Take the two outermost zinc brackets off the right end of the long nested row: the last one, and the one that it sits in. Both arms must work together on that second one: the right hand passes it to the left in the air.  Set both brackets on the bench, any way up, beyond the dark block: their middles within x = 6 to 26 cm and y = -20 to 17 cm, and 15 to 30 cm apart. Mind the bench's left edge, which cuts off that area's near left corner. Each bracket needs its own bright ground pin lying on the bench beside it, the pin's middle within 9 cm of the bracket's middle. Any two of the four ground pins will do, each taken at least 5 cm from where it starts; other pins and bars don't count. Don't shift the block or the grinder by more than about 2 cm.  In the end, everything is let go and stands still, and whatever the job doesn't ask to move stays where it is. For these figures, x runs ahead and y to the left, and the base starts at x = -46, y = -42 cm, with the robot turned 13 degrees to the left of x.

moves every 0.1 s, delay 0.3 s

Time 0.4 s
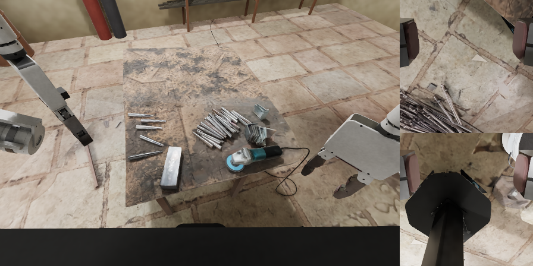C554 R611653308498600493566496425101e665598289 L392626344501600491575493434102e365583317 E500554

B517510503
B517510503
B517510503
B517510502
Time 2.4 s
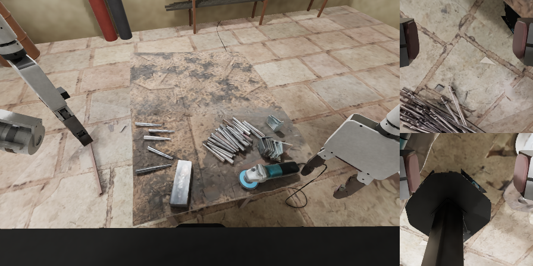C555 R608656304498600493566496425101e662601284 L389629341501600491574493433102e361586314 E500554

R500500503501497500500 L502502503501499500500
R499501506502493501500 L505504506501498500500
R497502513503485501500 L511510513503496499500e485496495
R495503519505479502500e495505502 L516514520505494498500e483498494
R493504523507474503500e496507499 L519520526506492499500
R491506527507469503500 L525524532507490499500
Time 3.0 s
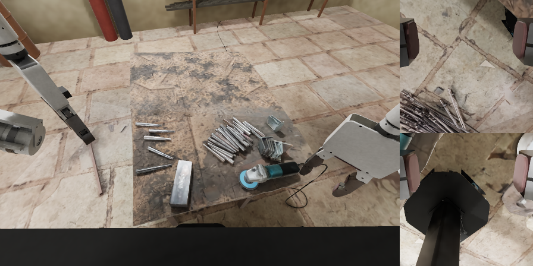C555 R607657306498600495576499434101e662602284 L394631344504600494576493435102e361587313 E500554

R493506528507468502500 L527525532508490498500
R493505528508468503500 L528526533508490498500
R494505527508469503500 L527526532507490498500
R495506528508469503500 L529527533508490498500
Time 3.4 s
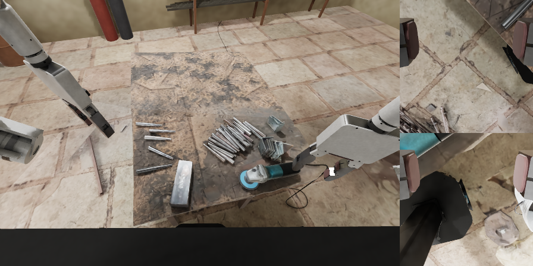C555 R604658316494600503595507469101e662603283 L400639356505600504584498446102e360590312 E500554

R494506527507468503500e502505493 L528527533508490498500
R494506528507469502500e500505495 L529526533508490498500
R491506529508469503500 L529527533508489498500
R493505529508468503500 L529527533508490498500
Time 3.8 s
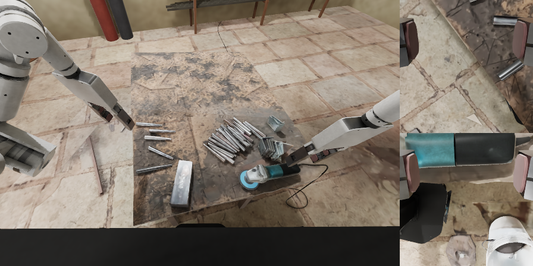C555 R601661330485598511596511527101e665603278 L414651373507598520592501461102e365600310 E500554

R494506528507468503500 L529527533508490498500
R494506528507469503500 L528527533508490497500
R493505527507470503500 L526525529507491498500
R493505527507471503500 L525524527506491499500
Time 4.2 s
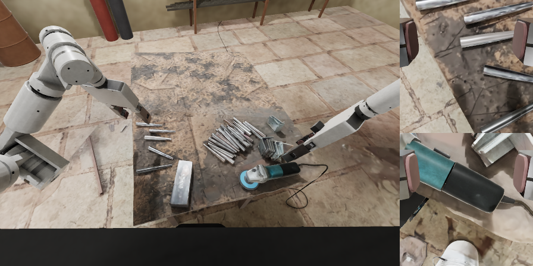C555 R597664343475596512570509571101e665604278 L426662389506594533597502477102e373608308 E500554

R495504522506477502500 L521519521505493499500
R495503518504481502500 L517515517504495499500
R496502512503487501500e489501511 L511510511503497499500
R498501507502494501500e491503507 L506506506502498499500
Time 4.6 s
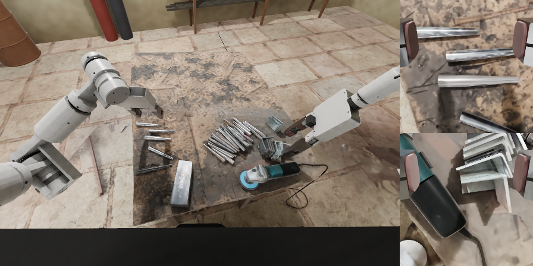C555 R595666354467594509534503594101e663603281 L436671401503590543600501490102e380614306 E500554

R497499503501497501500 L503503503
R499500501
hold
hold
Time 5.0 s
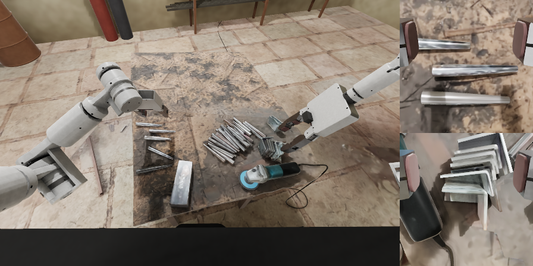C555 R593666358464593508520500598101e660603284 L440674404503589546600500494102e383616305 E500554

hold
L497504495499500499500
L493508490499501498500
L485517479498502496500
L479526468497503494500
L476532464496503493500
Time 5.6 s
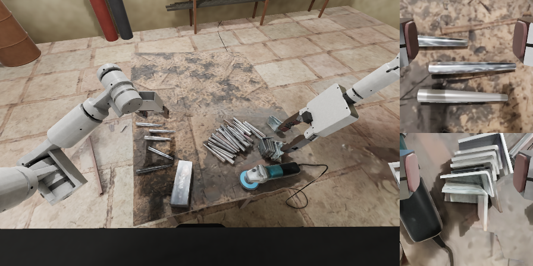C555 R594667358464593508520500598101e660604284 L440676402505589545600498492102e380619302 E500554

L476535465496503493500
L483532477497502496500
L492529487
L498521494
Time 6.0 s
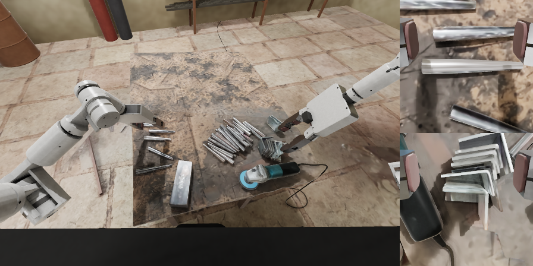C555 R593667358464593508520500598101e660604285 L432688388516590540598488488102e368626290 E500554

L500515497
L500507500
L500502499
hold
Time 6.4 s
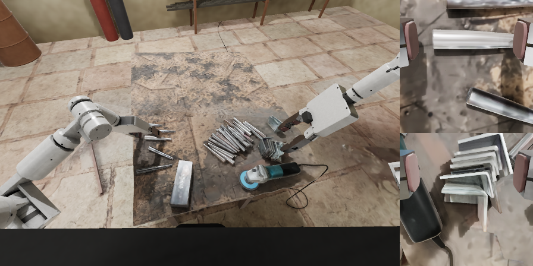C555 R593667358464593508520500598101e660604284 L429697386517590540598486488102e363630283 E500554

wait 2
L505500502
L511500503
L521500501500500499500
L529499500
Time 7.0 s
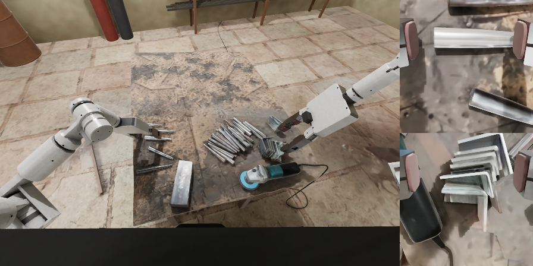C555 R593667358464593508520500598101e660604284 L429698385517590539598486488102e364631283 E500554

L531500499
L534499498
L530499498
L525499499
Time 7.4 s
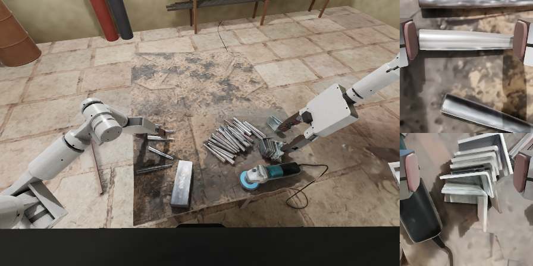C555 R593667358464593508520500598101e660604284 L440698386518590540598486488102e370632285 E500554

L517499499
L511499499
L505499500
hold
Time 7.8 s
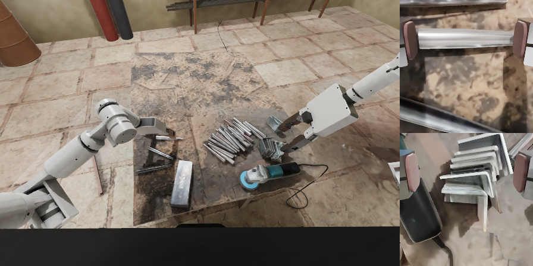C555 R593667358464593508520500598101e660604284 L449698385518590539598485488102e377632287 E500554

hold
hold
L504500500
L509500500
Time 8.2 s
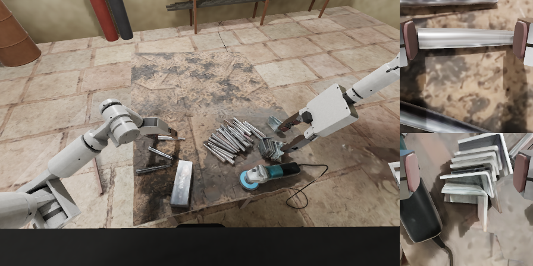C555 R593667358464593508520500598101e660604284 L451698385518590539598485488102e379632288 E500554

L519499499
L526499498
L532499498
L535500498
L532496498
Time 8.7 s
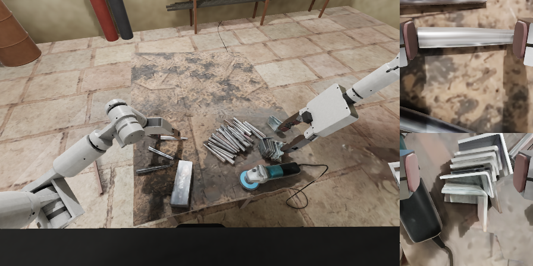C555 R593667358464593508520500598101e660604284 L458698385518590539598486488102e384632289 E500554

L526492498e527501500
L506483501e515500500
L490477502
L468482511
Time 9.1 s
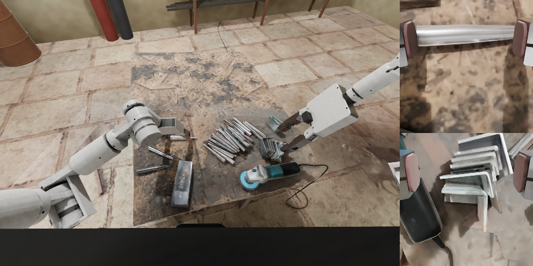C555 R593667358464593508520500598101e660604284 L471696384518590540598486488102e392631291 E500554

L453491518501499500500
L443497520
L439499521500498500500
L444502520
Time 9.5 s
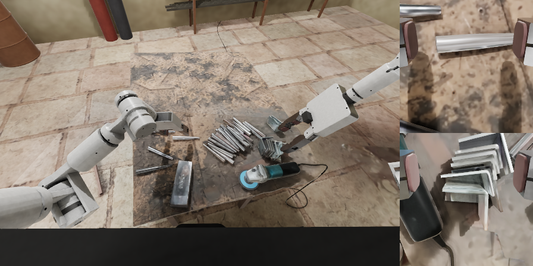C555 R593667358464593508520500598101e660604284 L461690387518590539598486488102e389630292 E500554

L452504518500498500500
L471511510
L487518505
L495517501
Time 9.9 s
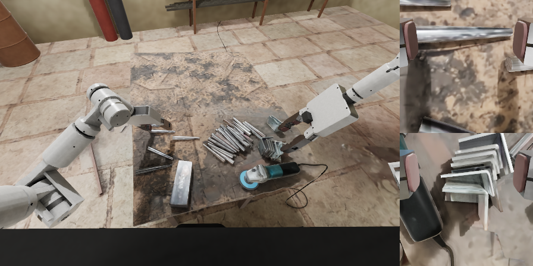C555 R593667358464593508520500598101e660604285 L439691395518590540598485490102e377629291 E500554

L499514499
L501507500e505505496
L500502500e505503497
hold
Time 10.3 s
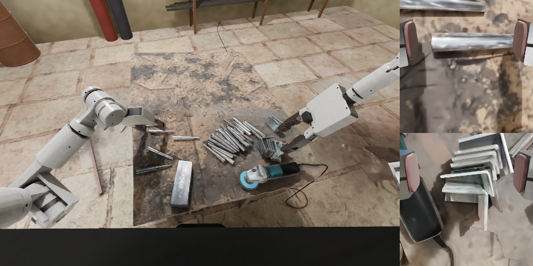C555 R593667358464593508520500598101e660604285 L434697398517590541598485491102e374629289 E500554

hold
hold
hold
L507500499
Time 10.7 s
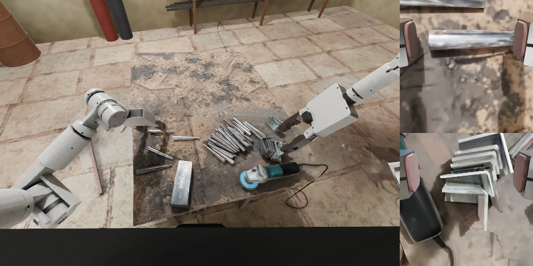C555 R593667358464593508520500598101e660604285 L435698397517590540598485490102e376630289 E500554

L513501499500499501500
L522500500
L529499500
L530499499
L530499499
L518491500
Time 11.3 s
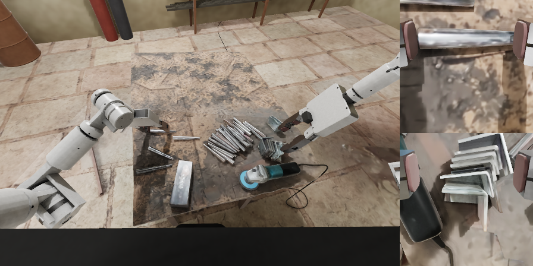C555 R593667358464593508520500598101e660604284 L442698397516590540599486492102e381631290 E500554

L507483500
L506473501501500501500
L508465502502500503500
L518457503503501505500
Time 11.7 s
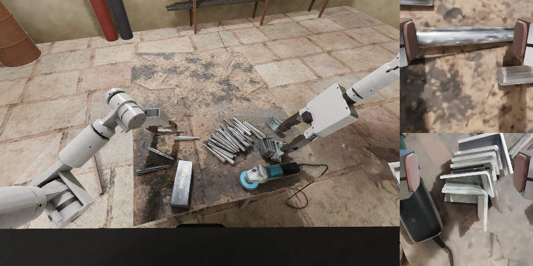C555 R593667358464593508520500598101e660604285 L450695397516590540599486492102e388629293 E500554

L526451503503501507500
L527455503503501506500
L523461503503501505500
L515474503502500504500
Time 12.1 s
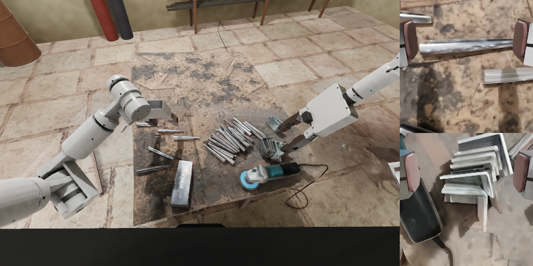C555 R593667358464593508520500598101e660604284 L456678397509590543599494491102e394623300 E500554

L510483502
L505492501
L502497501e496497503
Le495498502
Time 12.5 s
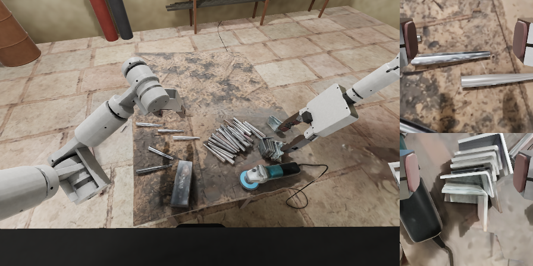C555 R593667358464593508520500598101e660604284 L463667398505589545600500491102e404616306 E500554

hold
hold
hold
L496505500
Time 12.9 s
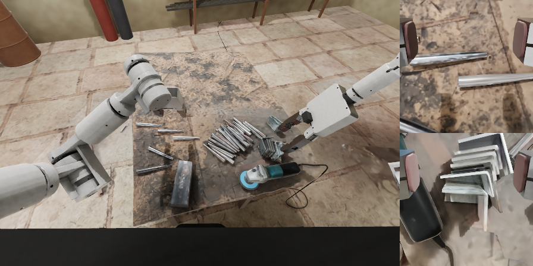C555 R593667358464593508520500598101e660604284 L464666398504589545600500491102e404614307 E500554

L492510499500500499500
L483522499499500496500
L475532499498499494500
L467540498497499494500
L465545498497499493500
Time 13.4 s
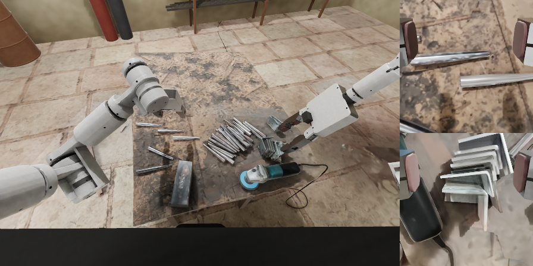C555 R593667358464593508520500598101e660604284 L462670398507589545599497490102e399618304 E500554

L471542498497499495500
L479537498498499496500
L491529499
L498524498
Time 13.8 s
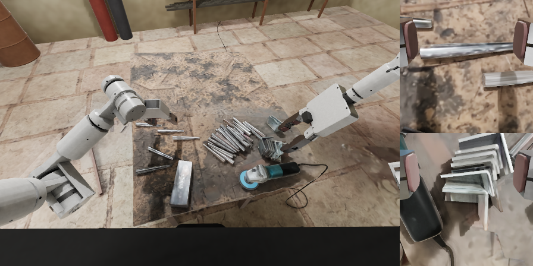C555 R593667358464593508520500598101e660604285 L447688398514590542599488492102e386626296 E500554

L507513499
L511506499
L512502500
L513500499
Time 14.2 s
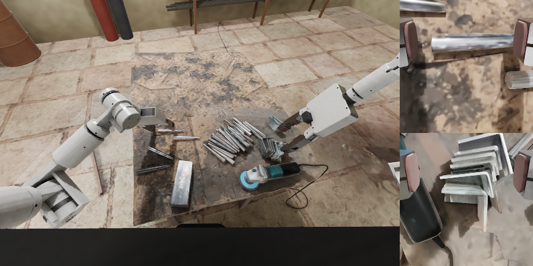C555 R593667358464593508520500598101e660604284 L446697398516590541599486493102e383630291 E500554

L510499500
L506499500
L501494500
L498489500
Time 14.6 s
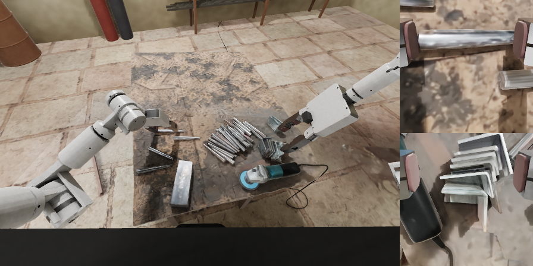C555 R593667358464593508520500598101e660604284 L450698397516590541599486493102e385630292 E500554

L494480500501503500500
L491473501503506499500
L486469501508515497500
L482468500511524495500
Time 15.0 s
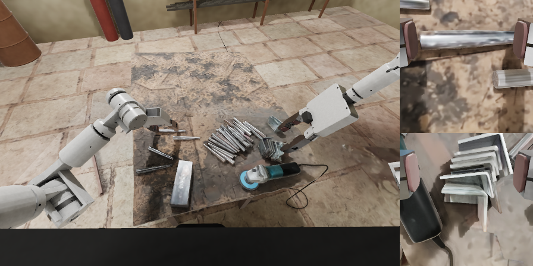C555 R593667358464593508520500598101e660604284 L452695397517590541599486491102e384629292 E500554

L477469499513528494500
L475468500514529494500
L474469499514529494500
L474467501515529494500
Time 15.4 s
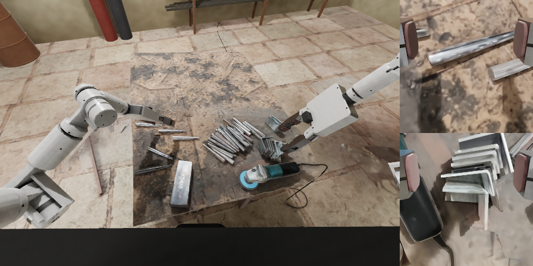C555 R593667358464593508520500598101e660604285 L448681397535582545591483461102e368627288 E500554

L474469502514528495500
L477470501512527494500
L481471505511522494500
L486476505509518495500
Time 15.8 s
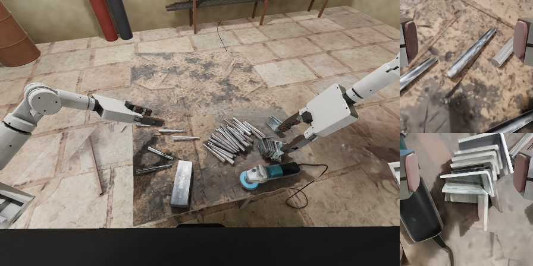C555 R593667358464593508520500598101e660604285 L438667395565567536556490418102e343617282 E500554

L491483503505511497500
L496487503503506498500
L498495501502503499500
L499497501
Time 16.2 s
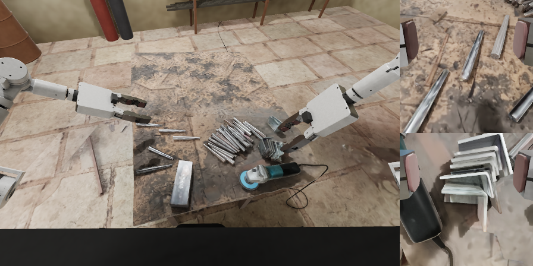C555 R593667358464593508520500598101e660604284 L431658396577559525531499405102e340608288 E500554

hold
hold
hold
hold
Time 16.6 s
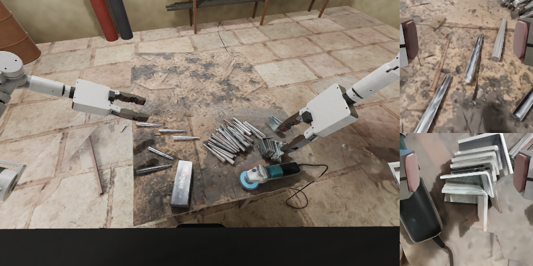C555 R593667358464593508520500598101e660604284 L431657396578558524528501404102e341606290 E500554

R503502500500501500500
R505504499500503500500
R509511498500508500500
R514516497500512500500
R518520495500514500500
R520522495500516500500
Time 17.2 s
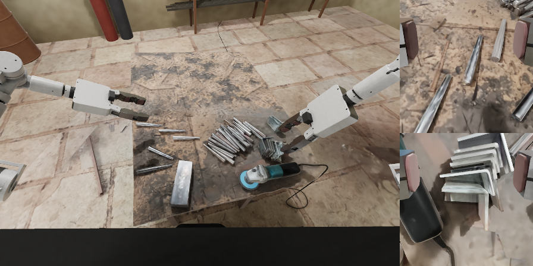C555 R595669358464593510526500597101e661605281 L431657396578558524528501404102e341606290 E500554

R518520495500514500500
R514516495499510500500
R510511497499507500500
R506507498500505500500
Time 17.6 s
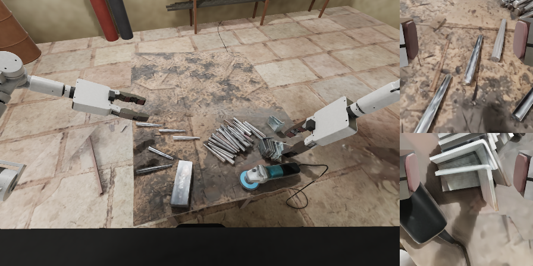C555 R601676357467593517544500590101e665609271 L431657396578558524528501404102e341606290 E500554

R503503499
hold
hold
hold
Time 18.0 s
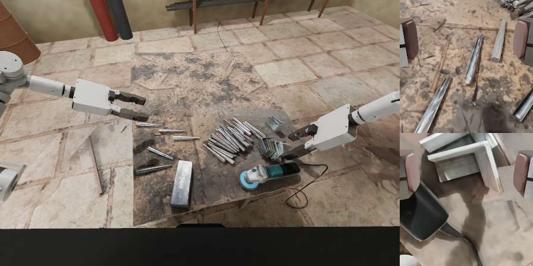C555 R605681355468593520553500585101e667611266 L431657396578558524528501404102e341606290 E500554

hold
R500501501
R500502501
R500502500
R500502500
R500502501
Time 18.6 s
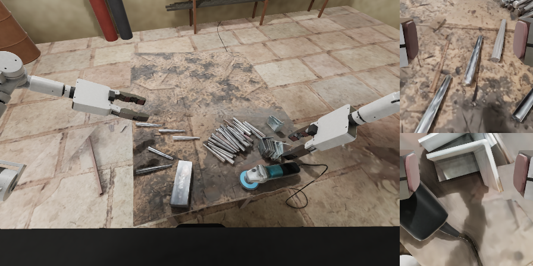C555 R605681356468593520553500585101e667611265 L431657396578558524528501404102e341606290 E500554

R499502501
R499503500
R500503500
R500502500
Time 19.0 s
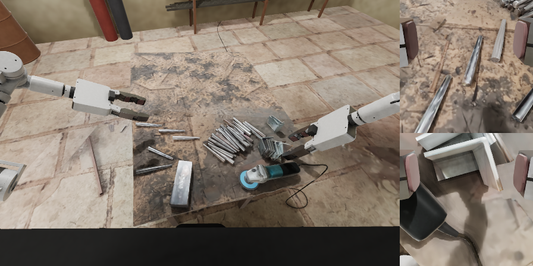C555 R606681356469593520554500584101e667611265 L431657396578558524528501404102e341606290 E500554

R499502501
R499502500
R499502500
R500502500
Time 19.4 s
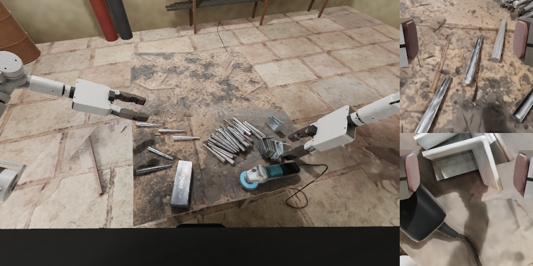C555 R606683356469593520554500584101e667612265 L431657396578558524528501404102e341606290 E500554

R499502500
R499503500
R499503500
hold
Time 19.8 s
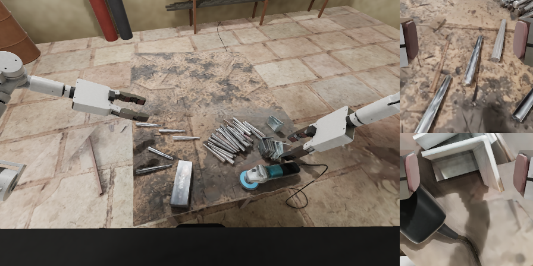C555 R605683356469593520554500584101e667612265 L431657396578558524528501404102e341606290 E500554

R500501500
R500502501
R499503501
R499502500
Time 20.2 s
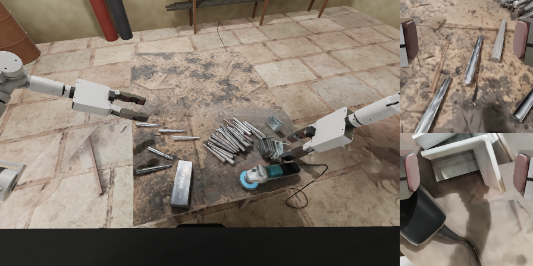C555 R605684356469593520554500584101e667612264 L431657396578558524528501404102e341606290 E500554

R500502500
R500502500
R499502500
R499502500
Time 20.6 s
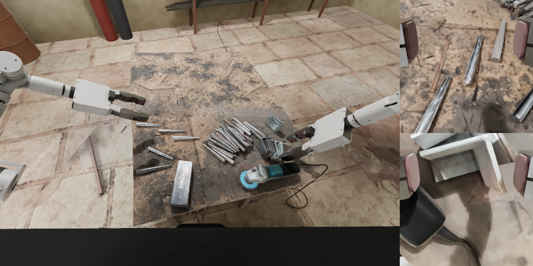C555 R605685356469593520553500584101e667613264 L431657396578558524528501404102e341606290 E500554

R499502500
R499502500
R499502500
hold
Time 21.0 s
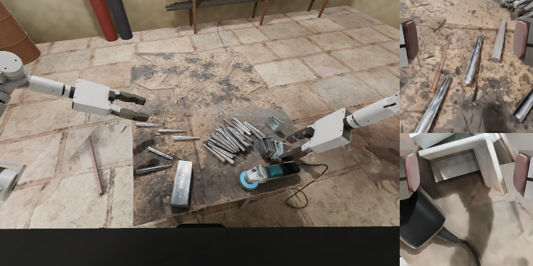C555 R605686356469593520554500584101e667613264 L431657396578557524528501404102e341606290 E500554

hold
hold
hold
hold
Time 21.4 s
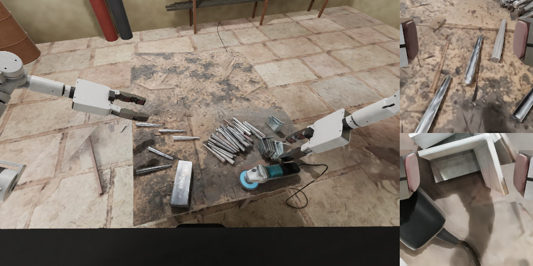C555 R604687357469593520553500584101e667613264 L431657396578557524528501404102e341606290 E500554

R499501501
R498501502500499501500
R498500501500499501495
R499500501500500500495
R499500501500500500490
R499500500500500500487
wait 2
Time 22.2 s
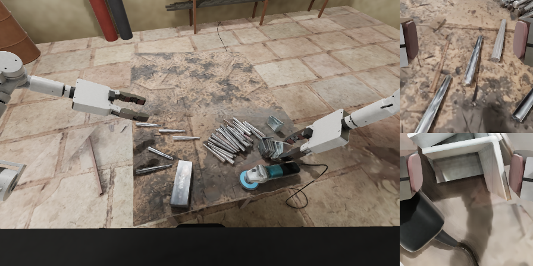C555 R604687357468593520553500585085e666614264 L431657396578557524528501404102e341606290 E500554

hold
hold
hold
hold
